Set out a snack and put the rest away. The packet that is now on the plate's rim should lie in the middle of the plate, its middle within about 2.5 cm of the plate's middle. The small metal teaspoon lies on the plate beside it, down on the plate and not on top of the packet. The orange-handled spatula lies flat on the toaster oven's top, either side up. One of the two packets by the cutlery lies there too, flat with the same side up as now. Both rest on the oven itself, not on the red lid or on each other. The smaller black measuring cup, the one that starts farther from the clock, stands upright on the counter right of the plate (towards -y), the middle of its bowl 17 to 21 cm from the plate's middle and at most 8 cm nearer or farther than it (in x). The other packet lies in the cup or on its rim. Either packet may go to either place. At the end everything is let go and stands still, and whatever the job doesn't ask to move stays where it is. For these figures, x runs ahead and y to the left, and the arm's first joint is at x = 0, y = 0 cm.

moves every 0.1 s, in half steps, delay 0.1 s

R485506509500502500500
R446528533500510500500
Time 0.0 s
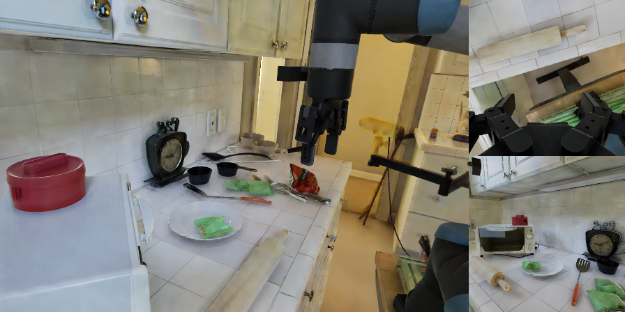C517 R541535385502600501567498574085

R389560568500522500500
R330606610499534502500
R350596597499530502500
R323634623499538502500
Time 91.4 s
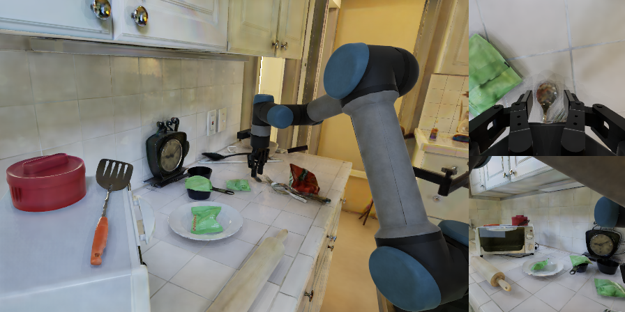C517 R527601532500600500557500582041

R497516497
R497516497
R497516497
R497516497
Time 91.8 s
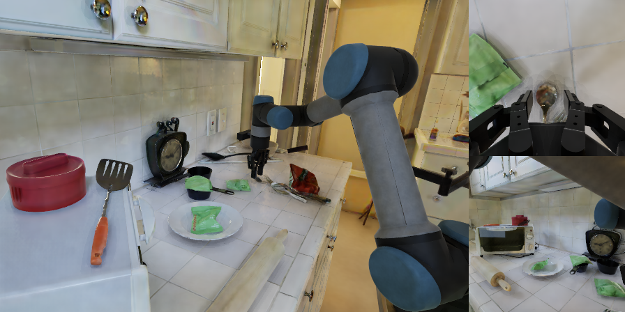C517 R527602532500600500557500582041

R497518495
R497518495
R497518495
R497518497
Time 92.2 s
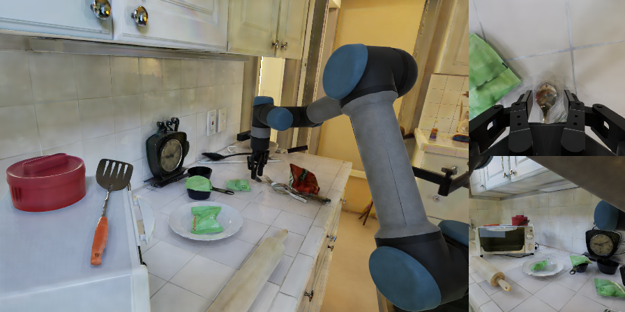C517 R527603532500600500557500582041

R497516497
R497514497
R497512497
R497510497
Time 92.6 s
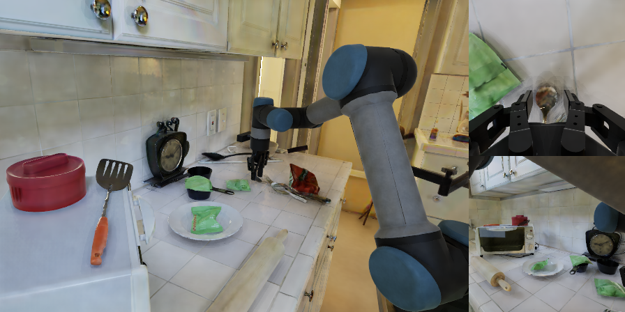C517 R527604532500600500557500582041

R497508497
R499506498
R499504498
hold
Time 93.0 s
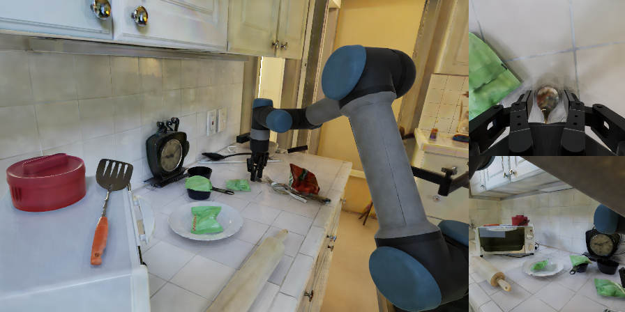C517 R527605531500600500556500583041

hold
hold
hold
R502498501500502500460
R501498502500502500460
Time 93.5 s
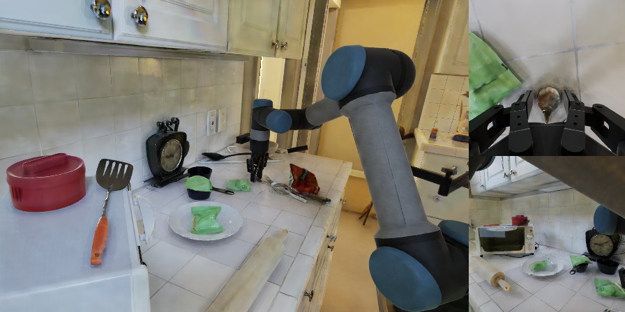C517 R527605531500600500556500583041

R499498502500502500460
R499498502
R500498500500500500472
R499498502500500500473
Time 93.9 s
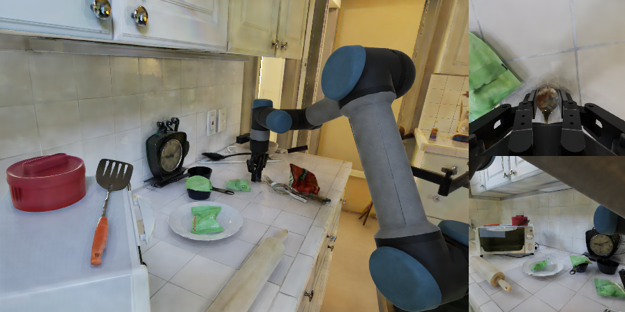C517 R527605531500600500557500582028

R499498502500500500473
R499498502500500500473
R499498502
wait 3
R489498501
R478496505
R476496504
R470488504
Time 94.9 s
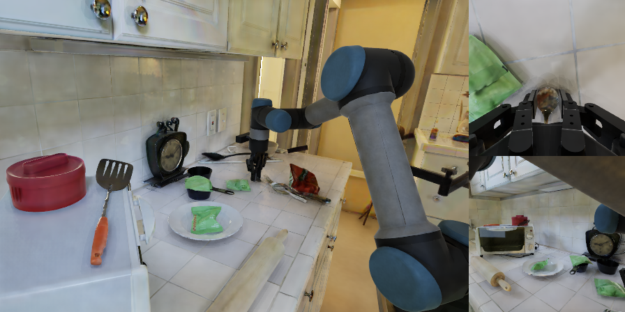C517 R526604532500600500557500582028

R467482506
R472482505
R476474504
R482468504
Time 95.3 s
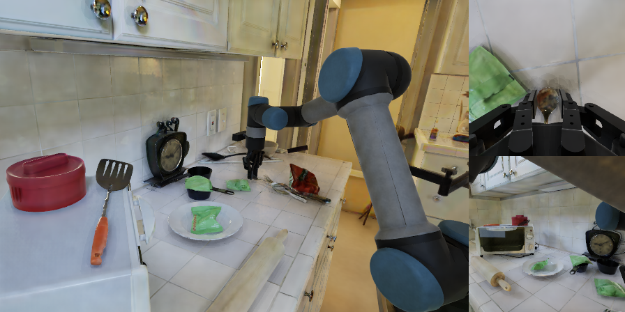C517 R522602532500600500557500582028

R487460503
R491456502
R491452502
R493456502
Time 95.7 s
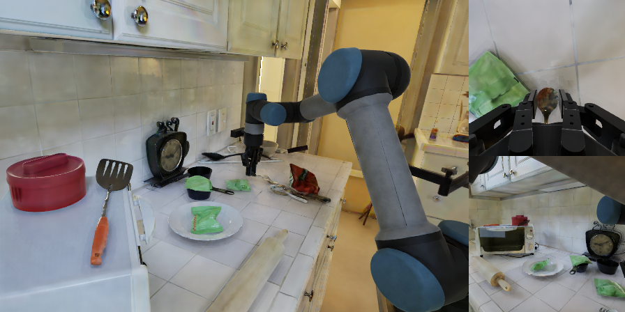C517 R521599533500600499557501582028

R494454500
R496452501
R496448499
R498444499
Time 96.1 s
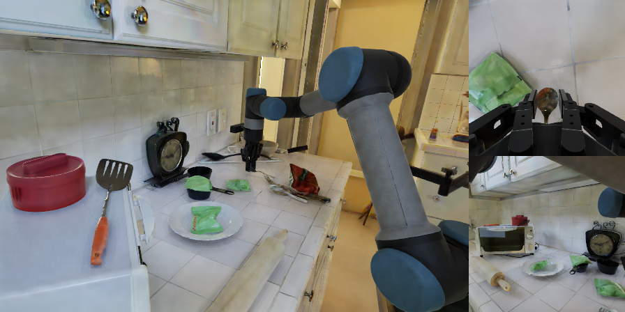C517 R521594533501600499557501582028

R498442499
R499440498
R499452498
R499452498
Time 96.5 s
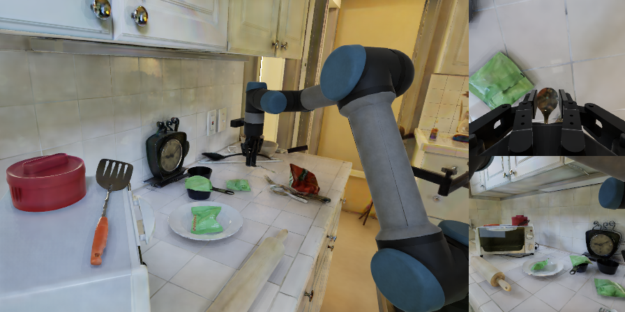C517 R521589533501600499557501582028

R498450499
R498448499
R498456499
R498466499
